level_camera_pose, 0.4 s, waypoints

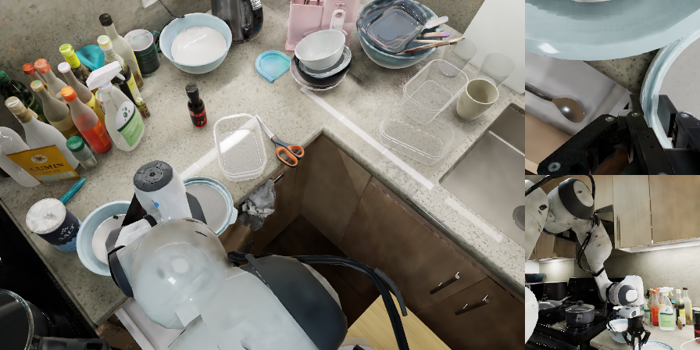R -188 977 333, 1 100 0, 21 0 98, 23. Camera 1000, 0 88 47, 100 0 0
R453744333501600500521500598023

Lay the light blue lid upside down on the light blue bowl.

R453739333501600500521500598036
